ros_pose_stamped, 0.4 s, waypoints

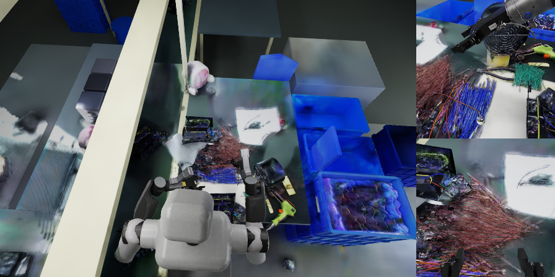R 464 -215 167, 80 13 -59, 17 -99 1, 70. L 310 2 151, 30 -78 -54, -92 -38 4, 48. Camera -84 -41 1376, 49 1 -87, 6 -100 2
right_pose: {position: {x: 0.4635, y: -0.2153, z: 0.1672}, orientation: {x: -0.888, y: -0.077, z: -0.453, w: 0.035}}
right_gripper: {position: 0.0704}
left_pose: {position: {x: 0.3098, y: 0.0017, z: 0.1510}, orientation: {x: 0.735, y: -0.482, z: 0.386, w: 0.281}}
left_gripper: {position: 0.0484}

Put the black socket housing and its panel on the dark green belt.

left_pose: {position: {x: 0.2753, y: -0.0542, z: 0.1476}, orientation: {x: 0.735, y: -0.530, z: 0.252, w: 0.340}}
left_gripper: {position: 0.0426}
